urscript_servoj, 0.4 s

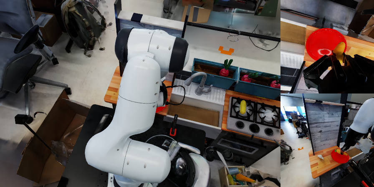R joints 3 43 -3 -138 -25 194 8, 480 61 107, 20 9 -97, -31 95 2, 21. Camera -185 -96 1265, 50 15 -85, 29 -96 0
servoj([0.0513, 0.7423, -0.0449, -2.4082, -0.4351, 3.3869, 0.1379])
rq_move(194)

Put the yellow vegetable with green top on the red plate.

servoj([0.0775, 0.7769, -0.0758, -2.3648, -0.3974, 3.4002, 0.1240])
rq_move(255)
